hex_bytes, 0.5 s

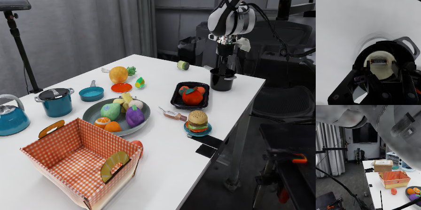R 295 405 972, 0 100 0, -28 0 -96, 54. Camera 458, -1 49 87, 100 3 0

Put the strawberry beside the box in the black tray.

76496C4FF7F77FA75F62F
